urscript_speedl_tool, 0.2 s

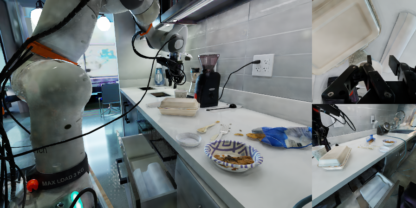R 99 133 1021, -10 95 31, -63 -30 71, 35. Camera 290, -1 24 97, 100 4 0

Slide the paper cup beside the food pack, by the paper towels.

speedl(in_tool([-0.030, 0.035, 0.000, 0.42, 0.12, -0.51]), a=5)
rq_move(143)
